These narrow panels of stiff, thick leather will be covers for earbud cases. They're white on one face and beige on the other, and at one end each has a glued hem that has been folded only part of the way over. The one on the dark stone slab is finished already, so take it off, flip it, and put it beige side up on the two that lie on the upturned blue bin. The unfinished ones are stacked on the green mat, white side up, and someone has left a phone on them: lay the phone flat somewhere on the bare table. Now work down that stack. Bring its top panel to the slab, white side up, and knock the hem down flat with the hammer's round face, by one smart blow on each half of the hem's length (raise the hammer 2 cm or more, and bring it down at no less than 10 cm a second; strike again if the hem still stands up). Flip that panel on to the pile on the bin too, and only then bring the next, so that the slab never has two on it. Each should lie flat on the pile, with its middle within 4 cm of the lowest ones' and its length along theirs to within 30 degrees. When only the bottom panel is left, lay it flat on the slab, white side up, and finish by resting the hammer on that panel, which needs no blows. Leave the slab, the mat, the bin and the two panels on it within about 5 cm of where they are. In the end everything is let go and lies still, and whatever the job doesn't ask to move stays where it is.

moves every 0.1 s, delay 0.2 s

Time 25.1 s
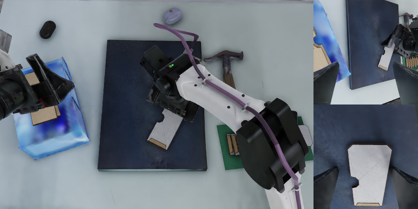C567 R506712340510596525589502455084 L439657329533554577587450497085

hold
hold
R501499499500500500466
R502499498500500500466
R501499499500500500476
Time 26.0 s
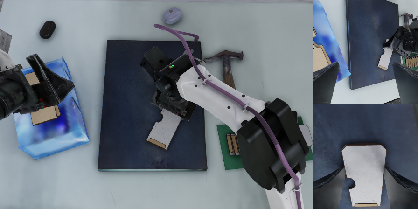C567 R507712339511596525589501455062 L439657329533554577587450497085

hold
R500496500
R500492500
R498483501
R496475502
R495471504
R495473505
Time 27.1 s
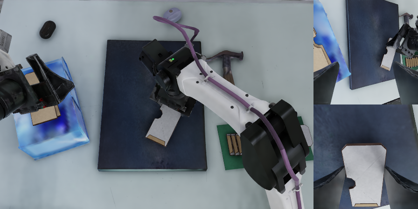C567 R506706340511596524589501455062 L439657329533554577587450497085

R496490504
R495490504
R496491504
R497495502
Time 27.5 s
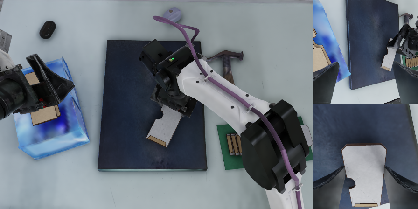C567 R506706340512596524589500455062 L439657329533554577587450497085

R499498500
hold
hold
hold
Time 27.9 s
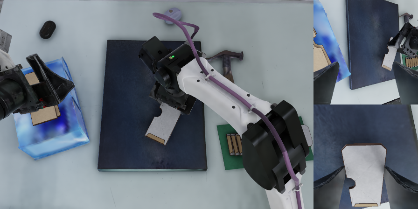C567 R506704340511596525589501455062 L439657329533554577587450497085

hold
R498496501501499503490
R498492502502499506490
R496483504503497513490
R495475506504496519490
R493470507505494524490
R491468510506493527490
R488471510506491529490 L504501500499501498500
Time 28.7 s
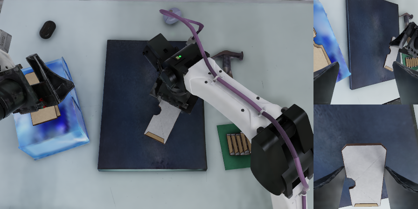C567 R505699341502596527589511456062 L439657329533554577587450497085

R485472509505489530490 L509502501498502495500
R483474510506489530490 L519504504496505489500
R482473510507489530490 L528505505495508483500
R482472510508489531490 L538507505493510478500
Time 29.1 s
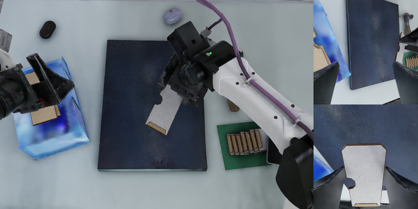C567 R505689343478592532585535460062 L439657330534554577587450497085

R481471510508488532490 L544508504492512475500
R482470511509488532490 L548511502491513473500
R482470511510488532490 L548513501490513472500
R482471510510488533490 L548511501490513471500
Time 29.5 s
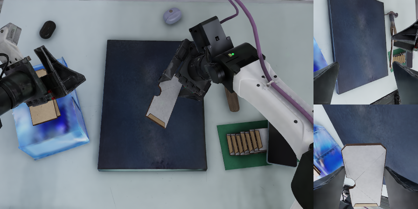C567 R503683346455582535575556465062 L447658333547551572577437494085

R482471509511488533490 L548508501490513471500
R482470509511488534490 L548506501491514471500
R483469509511489534490 L547505500491514471500
R484467508512489535490 L546504500491514471500
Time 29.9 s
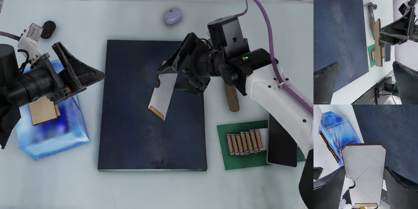C567 R501679349434566536560575473062 L460661336565543563559420493085

R485468508512489535490 L545503499491514472500
R487471507512489534490 L543501498492514472500
R488476506511489531490 L539499497493513474500
R491484504509490525490 L530497495494511479500
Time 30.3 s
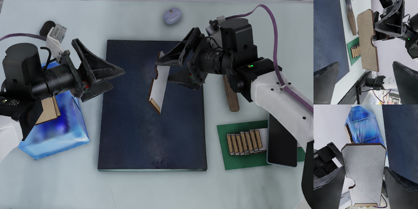C567 R498673353417542537538591481062 L472665339580530552538407495085

R493490501507490521490 L525495494495509482500
R495492499507491518490 L520495492496508484500
R497493498506492516490 L518499491495508486500
R499497497505493514490 L516504490494508489500
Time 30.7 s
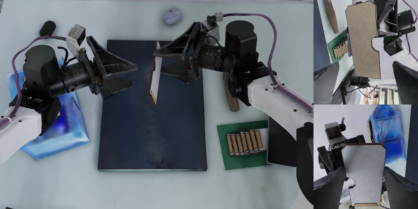C567 R495668355409520536518598489062 L481665341588516545519402497085

R501500497504494512490 L513504490494507491500
R502502496504494509490 L510504489495506493500
R502504497504495508490 L510504490495505494500
R502504496504495507490 L510506490494505494500
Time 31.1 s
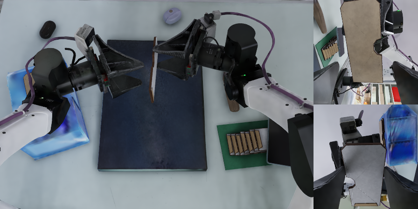C567 R494665356406508533506600492062 L485664342591507541509400498085

R502506497503495507490 L511508491494506494500
R502508496502495505490 L508509490494505496500
R503510495502496504490 L505508490495504497500
R503509495502497502490 L503505490496503498500
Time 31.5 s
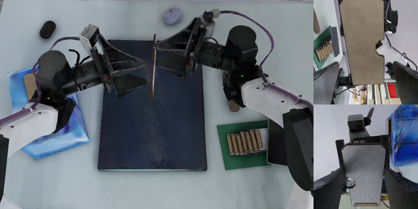C567 R493663357405502532500600495062 L488664342592503539503400498085

R504509495502497502490 L503505490496503499500
R504511496501497501490 L503508490495503500500
R503511497 L503509490494503500500
R502508498 L502509491495503500500
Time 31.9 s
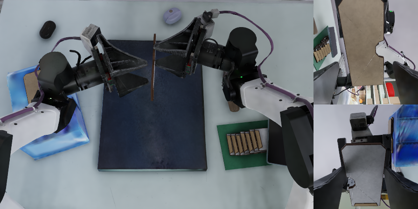C567 R493663357405499531498600496062 L488663342592500538501400498085

R501502498 L501507493496502500500
R500498498 L500503497
R500497499
hold
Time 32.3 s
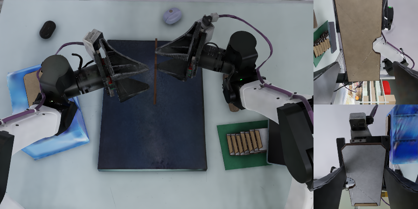C567 R494666356404499529497600496062 L489665340593502536501400502085

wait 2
L504500499
L508501498
L510501497
L510501499
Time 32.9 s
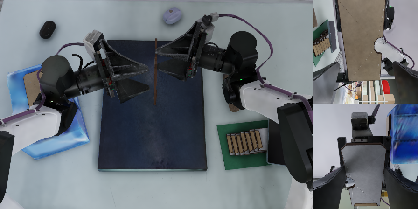C567 R494666356404498528497600496062 L489665339594502535501400503085

L508501501
L507501503500497500500
L507502504500497500500
L504502505500497500500
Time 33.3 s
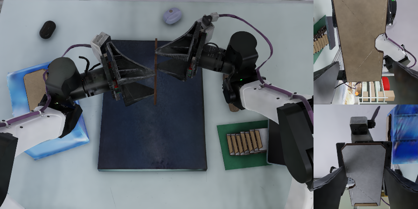C567 R494666356404498528497600496062 L493665336595502532501400502085

L502501506500496500500
L500500507500496500500
L499499506500496500500
L499499506500497500500
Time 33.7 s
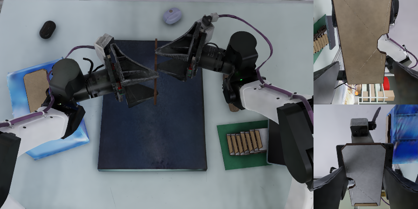C567 R494666356404499528497600496062 L494666336595502532501400503085

L499499505
L500499504500498500487
L500499503500498500487
L500499502500499500481
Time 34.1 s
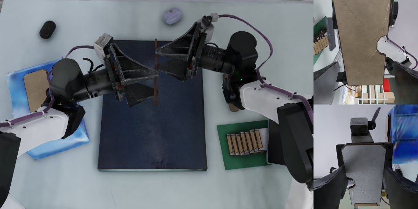C567 R494666356404499528497600495062 L494666337594502534501400503084

L500499501500500500490
L500500500500500500480
L500499500501500500486
L500499500501500500489
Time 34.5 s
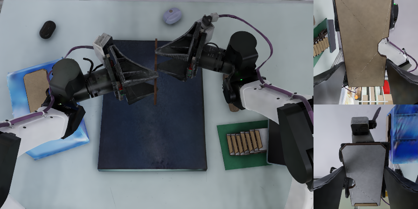C567 R494666356404499528497600496062 L494666337594503535502400503063

L500499500501500500489
L500499500501500500489
hold
R500500501501500500523
R500500501500500500523
R500500500501500500519
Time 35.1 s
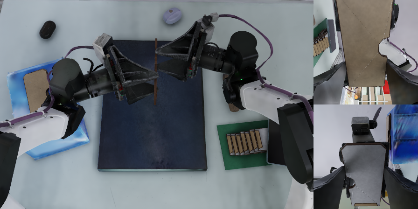C567 R494666356404499528497600496063 L494666337594503535502400503062

hold
R503500500 L497499500
R506500501 L493499500
R514500500 L485499500
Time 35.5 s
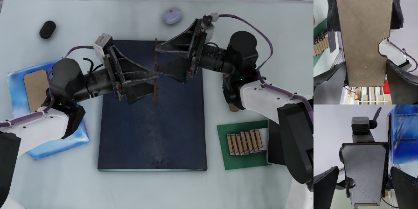C567 R494666356404499528497600496083 L494666337594503535502400503062

R522501500 L477499500
R530502498500501498500 L469500498500500504490
R533501495500501496500 L465499496500500507490
R536504489499503491500 L464497491499500514490
R538508484498504485500 L464499488498501519490
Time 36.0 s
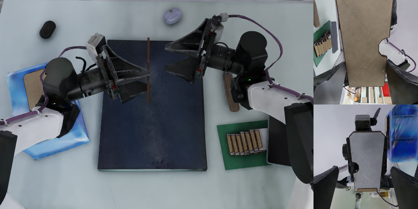C567 R501666356405499531498600495083 L489667340593505538503400505062

R539515480496505480500 L464504487496501524490
R541521479493506477500 L464507489494500526490
R541530478490506474500 L463512488492500527490
R541538477487507473500 L462516485490499528490
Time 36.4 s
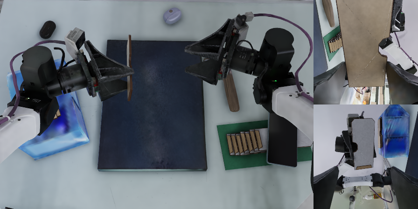C567 R513662353408509537509600499083 L478665340589519541519402504062

R540541477486506472500 L460517485490498529490
R540536478487505471500 L459516484490498529490
R540530479488503471500 L459514483491498529490
R541526478489502471500 L458512483492497529490
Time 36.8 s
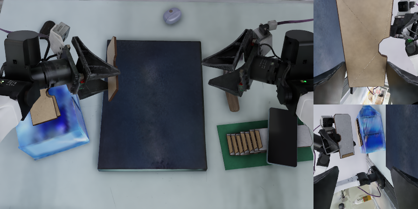C567 R526668347416533543532594490083 L467668340580543542543410510062

R541526476488501472500 L457511483492497529490
R541527475487500472500 L457511484492497528490
R541527474486498472500 L456510485492497528490
R541525474486497472500 L456512486492496528490
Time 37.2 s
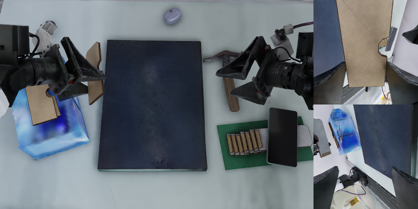C567 R537673342430557543555582483083 L456670338563565543565426516062

R542525474486497472500 L456514486491496528490
R542527474485496473500 L455515487490496528490
R542529474484495473500 L454516488490495528490
R543528475483495474500 L453515489491495528490
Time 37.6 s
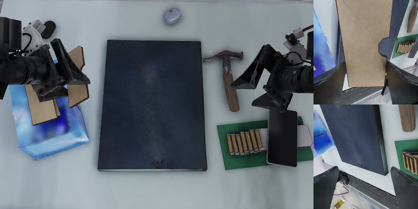C567 R549678336446576537574563477083 L445672337542580542582446521062

R543530476482494474500 L453515488491495529490
R544530476480493474500 L454513489491495529490
R544530475480492475500 L455513491492495527490
R544528475480492476500 L457515491492495526490
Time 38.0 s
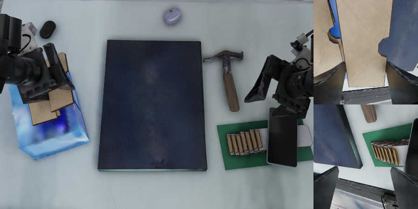C567 R560684331466590527588541476083 L434676335518590539592470527062

R541528476481492478500 L466518491493496520490
R537525478482493481500 L474520491494497516490
R530522482484494485500 L482521490494498511490
R522522484486495489500 L488519492495498507490
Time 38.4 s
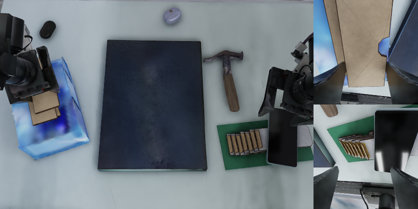C567 R571690326484598513596518478083 L423680335496593537595492531062

R516522486488497492500 L492514495497499504490
R511523487489498494500 L495512496497499503490
R509524487489499496500 L496512495497500502490
R507523490490499497500 L497511495497500501490
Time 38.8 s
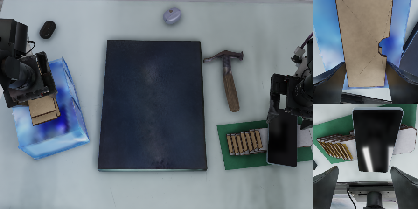C567 R576694324494600507598507482083 L421683334490593535594498533062

R506521491491499498500 L497510495497500501490
R505521492492500498500 L497508494497500501490
R504521492493500499500 L497506494497500501490
R503519492493501499500 L497506493496500501490
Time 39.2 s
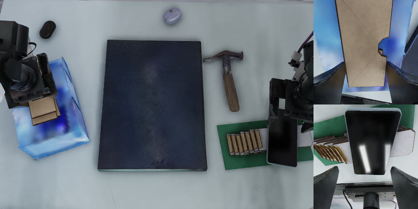C567 R577698323496600504599504484083 L420685334489593535594498533062

R503516492493501499500 L497506493496499501490
R502513492493501499500 L497506494496499501490
R502512492492501499500 L498505494497499501490
R502512491492501499500 L498504495497499501490
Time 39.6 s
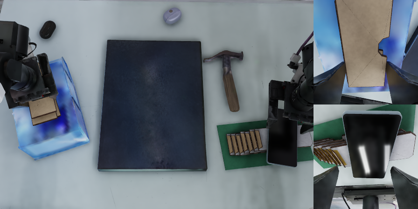C567 R578700323497600504599504484083 L420685334489593535595499532062

R502511490492501499500 L499502495
R502510491492501499500 L499500497
R501505492495501500500
R500502495497501500500
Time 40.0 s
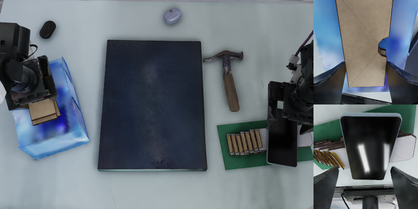C567 R578702322497600502599503484083 L420686333488594533594500533062

R500499496
R500499497
R500499498 L500499502
L500499502
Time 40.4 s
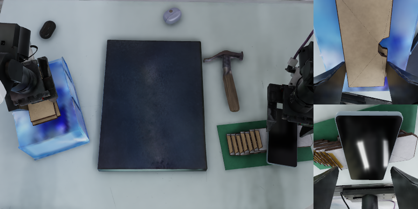C567 R578703321498600498599502483083 L420686332488594532594501533062

L500499502
L500498502
L501498502
R501502501 L501499502501500499523
R502506501 L500499502501500499523
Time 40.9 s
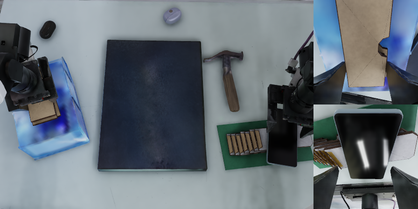C567 R578703321498600498599502483083 L420687332488594531594501533062

R503509501 L500499502501500499520
R503511503 L501499502
R502508505 L502494501
R501506507 L502488502
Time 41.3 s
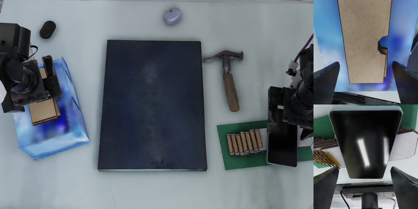C567 R579704319497600496598502482083 L420687332488594531594501533083

R501508506 L510480505502502497500
R501511506 L517475507502503495500
R501513505 L530480510501505491500
R501513505 L541487511500506488500
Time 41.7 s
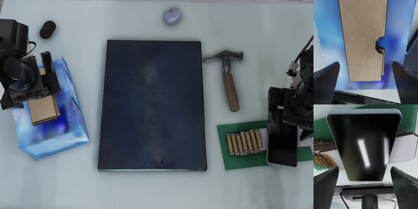C567 R579705320498600497598502482083 L420683334488593534594500533083

R501511506 L545494511499507487500
R500507506 L547496511500507485500
R500505506 L547495513501507484500
R500504505 L549493516503507484500
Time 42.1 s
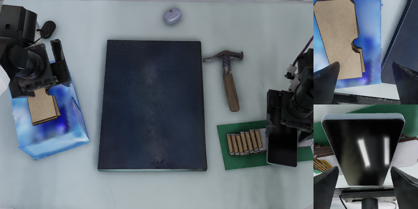C567 R579708319497600496598502482083 L429678339497593537596492527083

R500504505 L552493520504507483500
R500503504 L554493523505507482500
R500503504 L554493523505507482500
R500502503 L554494524506507482500
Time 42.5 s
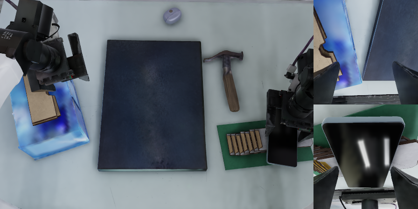C567 R579709320498600497598502482083 L441678343511592537596480521083

L554495524506508482500
L554495524506508482500
L541494519506506485500
L538493517506505486500
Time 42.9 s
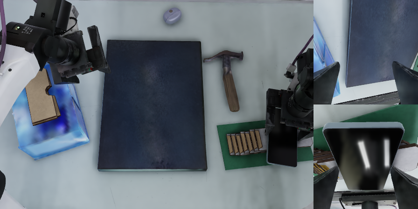C567 R579709321498600498598502482083 L455679349525589539593467515083

L535492515506505487500
L535494515505505488500
L534496513504506489500
L530495512504505489500
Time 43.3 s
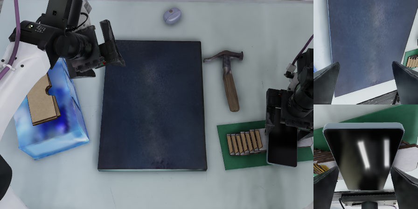C567 R580709321498600498598502482083 L464679353535584541590457511083

L525492510504505490500
L522490509504504491500
L521491507504504492500
L521492506503504493500
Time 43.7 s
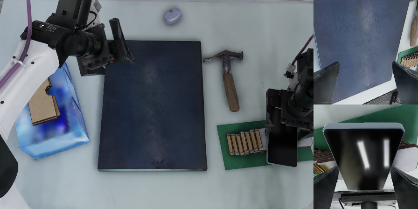C567 R580709321498600498598502483083 L469681356541582541587452508083

L521493506503504493500
L520494506503504493500
L517494505503504493500
L515493504503504494500
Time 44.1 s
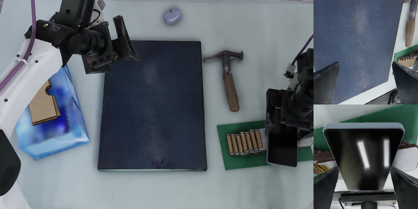C567 R580709321498600498598502483083 L472681358544580541586449506083

L513492502502503495500
L511493502502503496500
L511494501502503496500
L511494501502503496500
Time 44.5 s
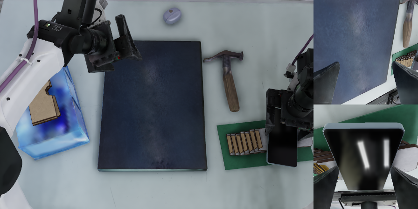C567 R580709321498600498598502483083 L474681358546579541585448505083

L509494501502503496500
L506496501501502497500
L503497501
hold
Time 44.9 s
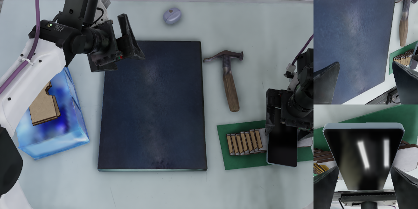C567 R580709321498600498598502483083 L476679358549577541584445503083

hold
hold
hold
R500500500500499500476
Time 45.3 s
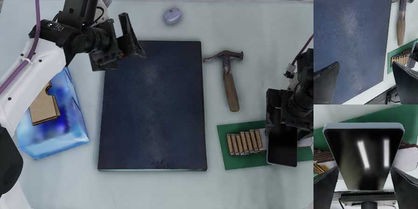C567 R580709321498600498598502483083 L477679359550576541583444502083

R500500500500499500476
R500500500500499500483
R499500500500500500491
R499500500500500500490
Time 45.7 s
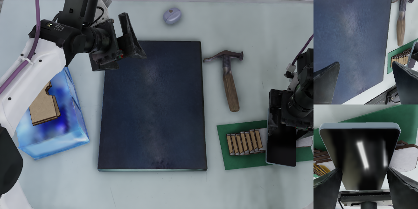C567 R580709321498600498598501483070 L477679359550576541583444502083

R500500500500500500490
R500495500
R500491500
R501483507
R503475513
R506475527
R508481535
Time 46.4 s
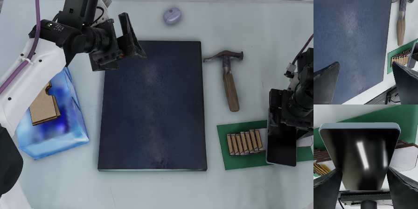C567 R580708322498600498598501483070 L477679359550576541583444502083

R507489527
R508494527
R509493528
R510491530
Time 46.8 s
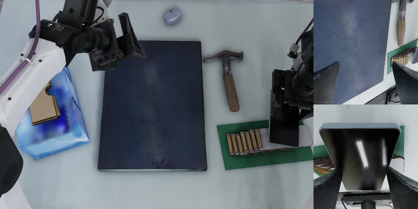C567 R582704333498600500599502483070 L477679359550576541583444502083

R510495534
R510497533
R509498529
R510500531
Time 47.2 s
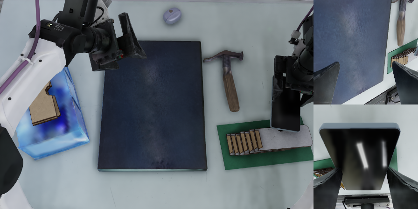C567 R585704345498600499599502483070 L477679359550576541583444502083

R510501530
R509500528
R508505525
R507508517
